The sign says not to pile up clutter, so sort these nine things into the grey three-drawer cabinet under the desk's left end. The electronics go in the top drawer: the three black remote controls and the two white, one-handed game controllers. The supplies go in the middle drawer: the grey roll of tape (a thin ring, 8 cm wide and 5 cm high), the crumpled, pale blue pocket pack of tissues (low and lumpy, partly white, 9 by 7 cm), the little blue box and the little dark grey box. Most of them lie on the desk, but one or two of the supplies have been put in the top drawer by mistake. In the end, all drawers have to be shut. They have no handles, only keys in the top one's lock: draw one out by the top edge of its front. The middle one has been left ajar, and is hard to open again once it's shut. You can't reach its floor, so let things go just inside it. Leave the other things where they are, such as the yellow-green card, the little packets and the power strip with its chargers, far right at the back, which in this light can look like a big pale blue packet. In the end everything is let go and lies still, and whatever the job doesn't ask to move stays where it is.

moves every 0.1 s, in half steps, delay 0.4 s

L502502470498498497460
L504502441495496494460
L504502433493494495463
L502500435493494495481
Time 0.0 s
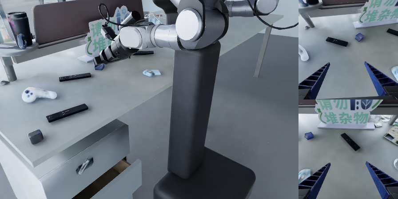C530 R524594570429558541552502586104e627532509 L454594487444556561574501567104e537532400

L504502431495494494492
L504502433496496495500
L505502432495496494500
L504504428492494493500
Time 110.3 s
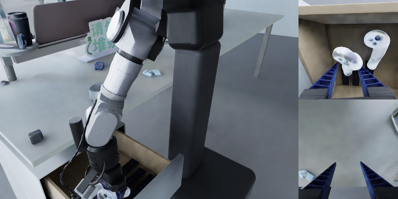C530 R513597599500600500560500580071e571511597 L475666370505599491423510564055e495538394

L497508502
L497502502
L497500502
hold
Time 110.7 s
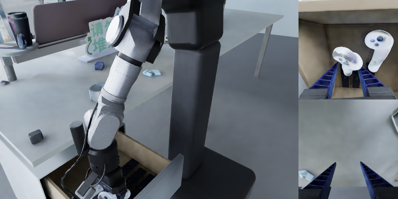C530 R513597599500600500560500580071e571511597 L475669370505599491423509564055e494541397

hold
hold
hold
L498500501500502500520
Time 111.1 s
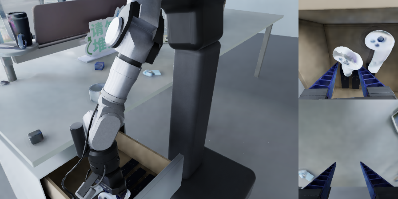C530 R513597599500600500560500580071e571511597 L475669370505600492423509563055e493542399

L498500501500502500520
L500500500500500500517
hold
hold
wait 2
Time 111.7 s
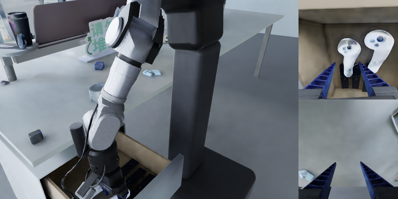C530 R513597599500600500560500580071e571511597 L475669371505600492423509563073e493542399

L503462498498492501500
L506454501498490501500
L517426502500490500500
L523406510502482499500
L528388501499482498500
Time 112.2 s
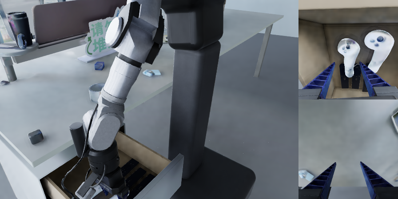C530 R513597599500600500560500580071e571511597 L474667371505600491420509560073e494538395

L553416506499478498500
L575438508500476500500
L583466506499478498500
L575482505497484500500
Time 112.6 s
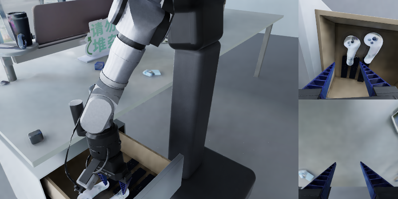C530 R513597599500600500560500580071e571511597 L478649371506599491414510549073e500521383

L561492506500486500500e552490502
L564492503500486500500e555490505
L567492501498484501500
L564492503500486500500
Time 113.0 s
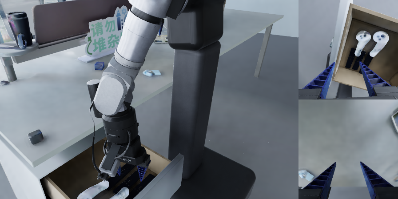C530 R513597599500600500560500580071e571511597 L491641371508599490408511537073e508509379

L562492502500486500500
L568492502498484501500
L568492502499486498500
L564494503499482498500
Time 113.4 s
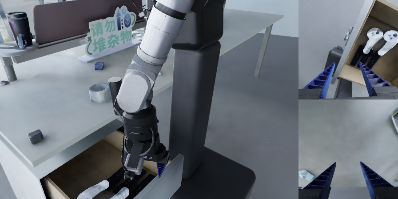C530 R513597599500600500560500580071e571511597 L506639372509599491404511526073e519506380

L567496504498478501500
L558498503498482501500
L545524503497478500500
L539550505497472502500
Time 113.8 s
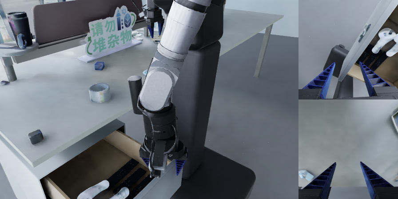C530 R513597599500600500560500580071e571511597 L517638372510599491402511517073e527504382

L532546508498478501500
L511548511498476501500
L494562518497468502500
L492546516497476502500e511550527
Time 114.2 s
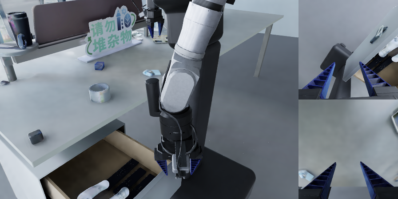C530 R513597599500600500560500580071e571511597 L529643373510599491400510499073e534508386

L478516517501478504500
L464502526502468506500
L448502541503464508500
L440502550503464510500
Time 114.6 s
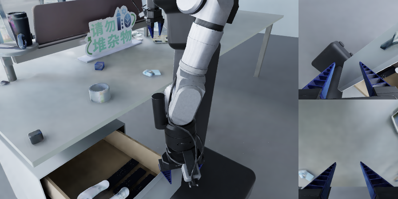C530 R513597599500600500560500580071e571511597 L530653377510599492402509481073e537517390

L428502554506464513500
L425500554506464513500
L430500550504464512500
L436500551506464511500
